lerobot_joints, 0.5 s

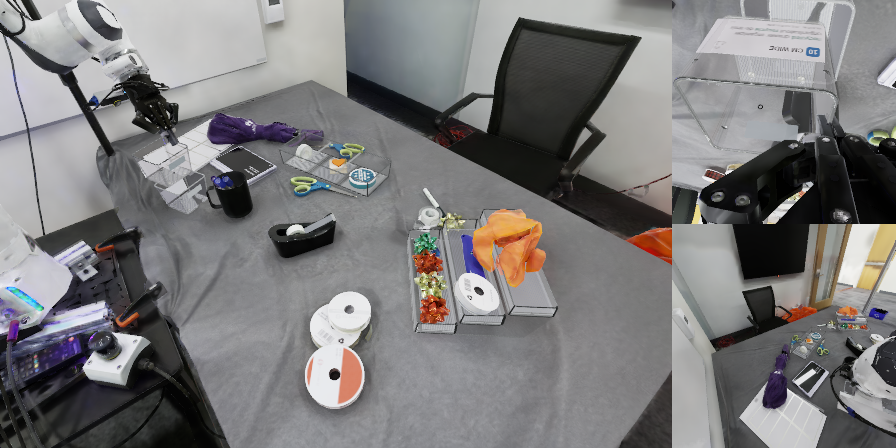R joints 51 9 -8 -135 -33 122 127, 382 214 182, 13 -53 -84, 90 42 -13, 2. Camera 268 -724 632, 39 62 -68, 82 -57 -6
{"j1.pos": 50.7, "j2.pos": 9.1, "j3.pos": -8.0, "j4.pos": -135.4, "j5.pos": -33.0, "j6.pos": 122.3, "j7.pos": 126.9, "grip.pos": 3}

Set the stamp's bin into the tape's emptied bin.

{"j1.pos": 50.5, "j2.pos": 10.6, "j3.pos": -7.8, "j4.pos": -133.3, "j5.pos": -34.9, "j6.pos": 121.3, "j7.pos": 127.6, "grip.pos": 0}
